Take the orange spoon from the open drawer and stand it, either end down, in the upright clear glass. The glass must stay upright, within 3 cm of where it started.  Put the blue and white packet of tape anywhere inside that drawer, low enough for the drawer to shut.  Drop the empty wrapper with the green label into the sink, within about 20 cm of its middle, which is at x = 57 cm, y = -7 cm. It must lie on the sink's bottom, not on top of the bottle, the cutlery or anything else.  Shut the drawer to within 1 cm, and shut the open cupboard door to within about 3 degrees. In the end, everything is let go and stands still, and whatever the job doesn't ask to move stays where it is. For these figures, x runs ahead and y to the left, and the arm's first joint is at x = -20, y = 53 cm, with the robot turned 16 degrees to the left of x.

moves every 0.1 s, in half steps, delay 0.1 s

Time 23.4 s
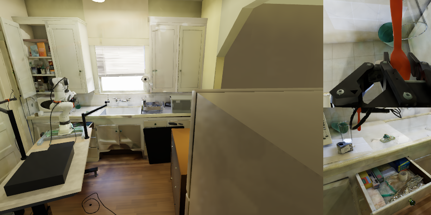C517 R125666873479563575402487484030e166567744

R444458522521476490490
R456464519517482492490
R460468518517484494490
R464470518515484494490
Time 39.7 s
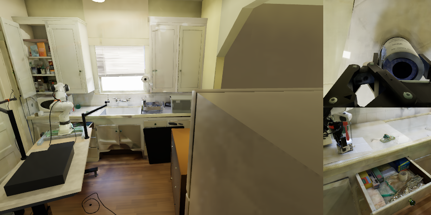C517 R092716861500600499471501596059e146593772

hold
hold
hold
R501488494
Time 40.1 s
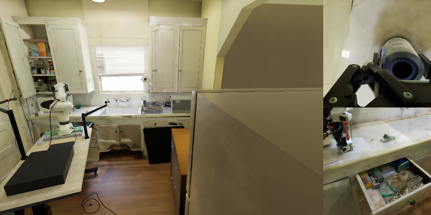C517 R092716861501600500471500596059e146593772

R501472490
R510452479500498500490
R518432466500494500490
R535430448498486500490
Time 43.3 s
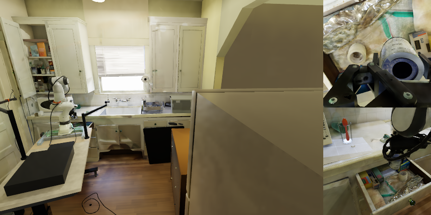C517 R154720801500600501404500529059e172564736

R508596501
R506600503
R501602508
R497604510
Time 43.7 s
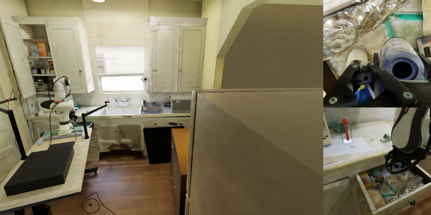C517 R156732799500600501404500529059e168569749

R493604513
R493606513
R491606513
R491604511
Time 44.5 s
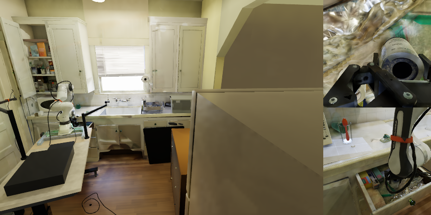C517 R157760799502600500404502528059e160591776

R487528509
R485514510500496504518
R485506508500496504518
R487502506498496504518
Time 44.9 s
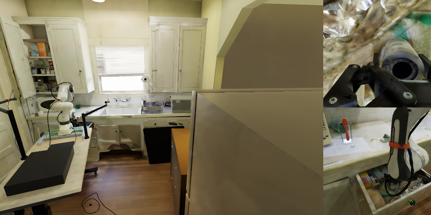C517 R157765800502600501404502528065e159596780

R486500504498496504513
R486500504
R486500504
R490500503
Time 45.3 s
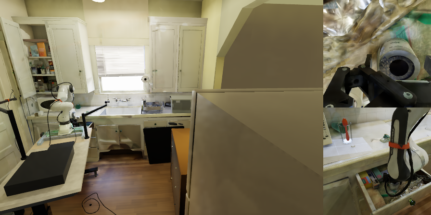C517 R156765800501600501404501528078e159597780

R494500501
hold
hold
hold
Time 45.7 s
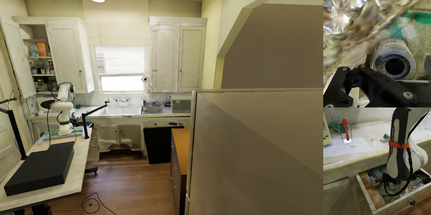C517 R155765801500600501404500527078e160597781

hold
R500488498
R500476500
R500448498
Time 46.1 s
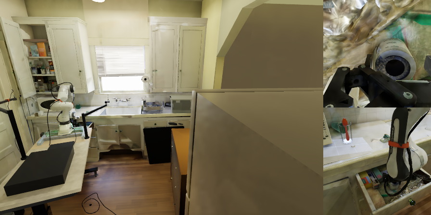C517 R155765801500600500404500527078e161595780

R500422498
R500402486
R499392474
R499394454
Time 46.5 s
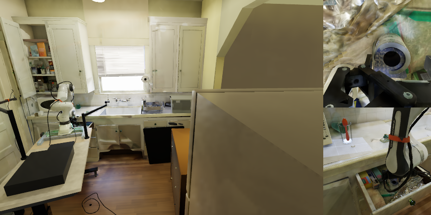C517 R154758802500600500404500526078e162590776

R496400442
R493410432
R490418431
R492438445
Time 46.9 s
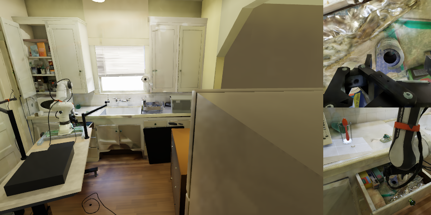C517 R154747796500600500403500525078e164580765

R494456462
R497472476502506500500
R498480484502506500500
R497486488502506500500
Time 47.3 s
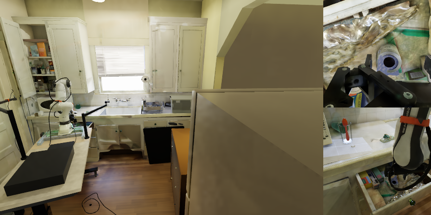C517 R154742792500600500403500524078e164575759

R495486490502506500500
R495486492
R495488494
R500492498
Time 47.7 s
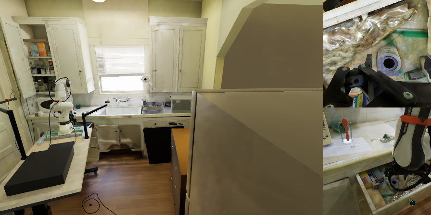C517 R153741791500600500404500526078e164574757

hold
R504500502
R504504502
R504504502
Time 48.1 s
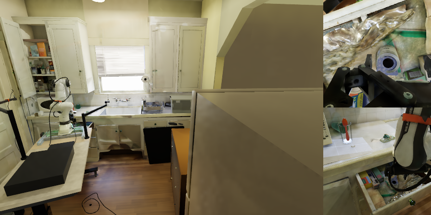C517 R153740790500600501404500527078e164573756

R502504502
R500504502
R500504500
R500504500
R500504502
R500504502
R500504502
R500504502
R500504502
hold
R498502504
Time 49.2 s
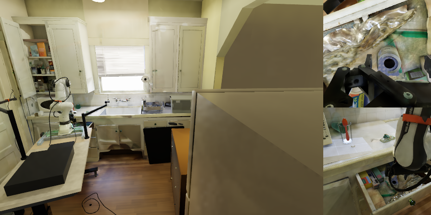C517 R153740790500600500404500527078e164573756

R498502504
hold
hold
hold
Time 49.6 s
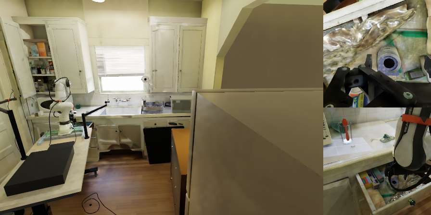C517 R153741790500600500404500527078e164573756

hold
hold
R491498489498496500460
R481498478496494500460
R465498454494488501460
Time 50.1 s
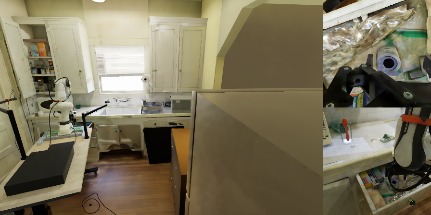C517 R153741790500600500403500526071e164573756

R448498433490482501460
R439496418488480501460
R436494412488480501460
R438492412490482501460
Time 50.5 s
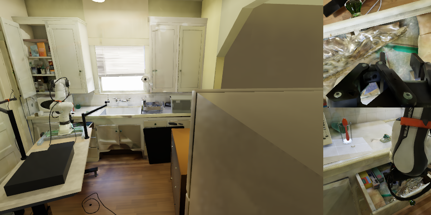C517 R146742783500600496401501516036e161573755

R440490414490482501468
R442488414490484501477
R442486414490484499486
R444488416490484499494
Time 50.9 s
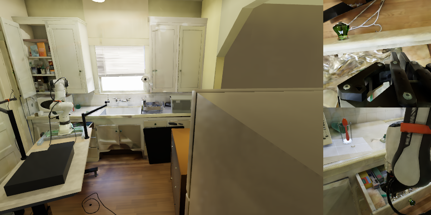C517 R136742771500599490400500505003e158573754

R445488420490484499500
R454502429492486499500
R461514440494490499500
R473540455496494498500
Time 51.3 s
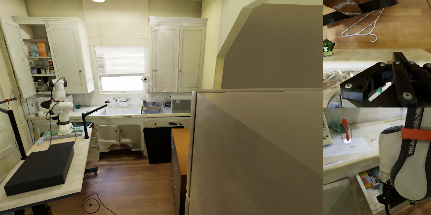C517 R128742760501599485400500494000e154574752

R478560466
R485574488
R490582501
R492572515
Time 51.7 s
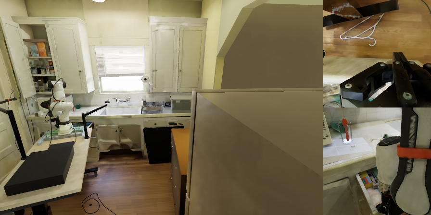C517 R126749756502599484400501490000e148579756

R491560527502504502500
R488538540506504503500
R489522549508502503500
R487510566512500503500
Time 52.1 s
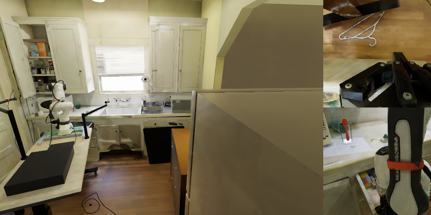C517 R126757758502599484400501492000e142587763

R485504586519500504500
R483502602523500504500
R484502610527500505500
R482500615529500505500
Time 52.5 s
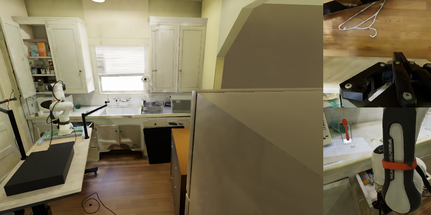C517 R125758768502600490400501492000e140588763

R483500617531502505500
R485500616531502505500
R484500614531502505500
R485500616531502505500
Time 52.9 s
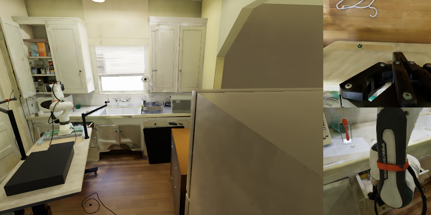C517 R123758785501600505400501491000e135591762

R485500616531502505500
R487498618531502505500
R487498620533502504500
R487498622533502504500
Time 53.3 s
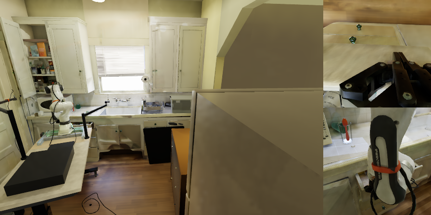C517 R122758799499598518400501492000e131595762

R487498622533502504500
R487498616533502504500
R488498612531502505500
R490498596525500503500
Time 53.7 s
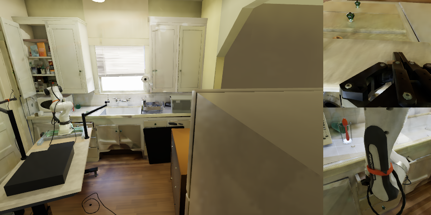C517 R120758814498595531400501492000e127600762

R491498581520500502500
R495496561514502502500
R495496545510502503500
R496496535508502503500
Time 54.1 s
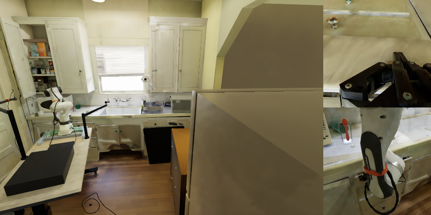C517 R120759823498593536400501491000e125603763

R497496530506502501500
R497496528506502501500
R497496530506502501500
R497496530
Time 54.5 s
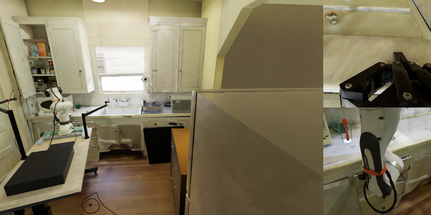C517 R119759824498593537400501491000e125604763

R496496535
R496496539
R497496543
R493488531
R492480519
R488466497
R483452474504502504500
R481438452
R484430431
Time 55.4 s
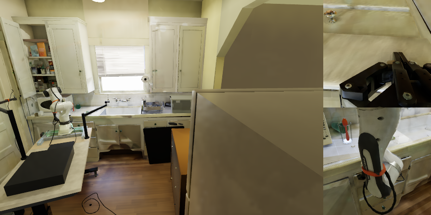C517 R118757824498592538400501491000e124603761

R493430418
R498432412
R505448433
R509462455
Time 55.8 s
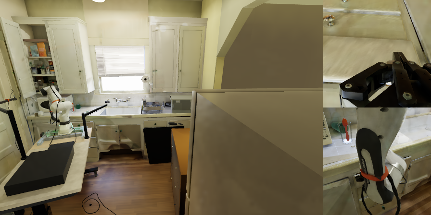C517 R114750815497592539401501490000e122596753

R513474474
R515482486500506502500
R513484489500506502500
R511486489
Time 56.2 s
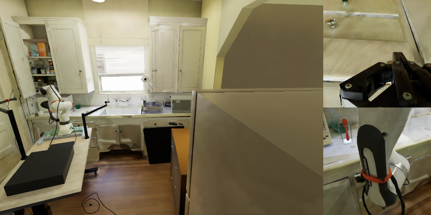C517 R114747812497592539400501490000e123593750

R507488489
R503490490
R499494492
R498498496
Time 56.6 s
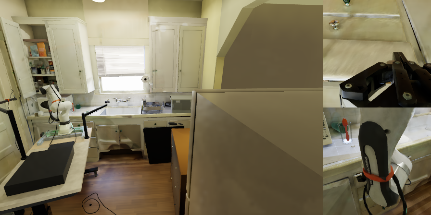C517 R116746811497592539400500492000e124592749

R496500498
R496502500
R496504500
R498504500
R498504500
R498504502
R500504502
R500502502
R500502504
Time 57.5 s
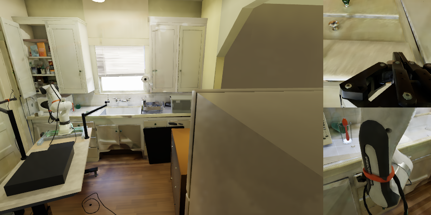C517 R115745810497592539400500492000e124591749

R500502502
R500502502
R500502502
R500502502
R500502502
R500502502
R488502501e498502498
R458502499496494502500e497500494
R408500490493488507500e497496488
R359494479489480509500e498490480
R311484464485474510500e499484470
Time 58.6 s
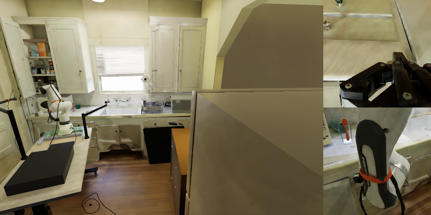C517 R108745810493592538401497489000e124591748

R273466448483468510500e500478462
R247440433485462508500e505470455
R240414422489458505500e509466453
R247388417498458498500e513464450
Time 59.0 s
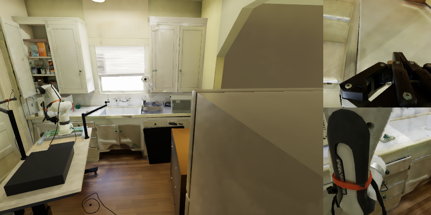C517 R073741802480594529404488473000e123590743

R262364419508460495500e517464450
R275338426519464492500e517464450
R290314437531468493500e516468448
R305292449542474495500e517470450
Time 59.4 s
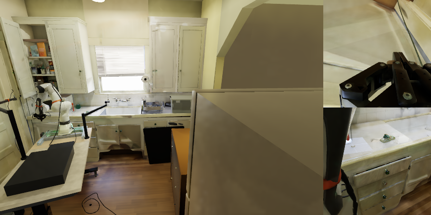C517 R029717786472592527414489450000e125584735

R323270463552482500500e517472452
R342252475557492508500e517474454
R401322493543498507500e511484469
R413314499543504511500e511486471
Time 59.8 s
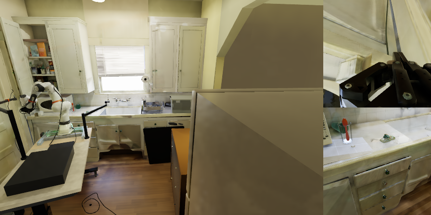C517 R005686778465583543419497441000e127580729

R422300503548506517500e509488473
R420270501551510523500e511488471
R429258494549512527500e513486468
R447276492543514527500e513488472
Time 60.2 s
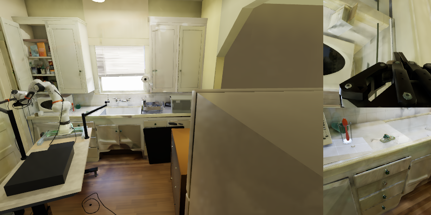C517 R000650776457566562418501443000e130577725

R467320496535514522500e510492479
R482380504526512515500e504496485
R493436511517508508500e499500492
R500472514512506503500
